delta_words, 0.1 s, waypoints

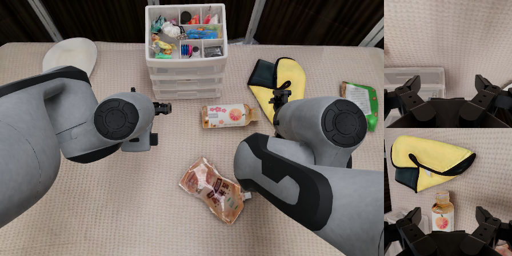R 211 684 287, -3 92 40, 6 40 -91, 85. L -128 718 338, -1 88 48, -100 0 -3, 85. Camera 834, 0 93 36, 100 0 0

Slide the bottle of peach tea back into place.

R right 1 down 1 away 2 tipaway 0 L right 0 tipaway 0 close 1
